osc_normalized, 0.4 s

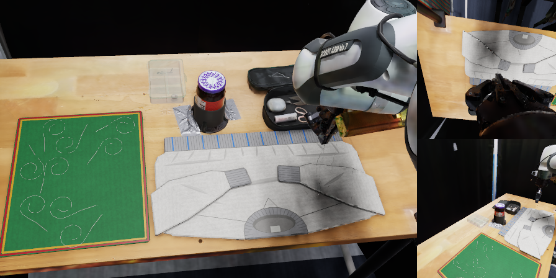R 501 -121 139, 0 0 -100, -18 98 0, 1. Camera -8 214 856, 57 -10 -81, -6 -100 8

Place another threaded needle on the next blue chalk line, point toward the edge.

[0.227, -0.045, -0.283, 0.000, 0.000, -0.110, 0.99]
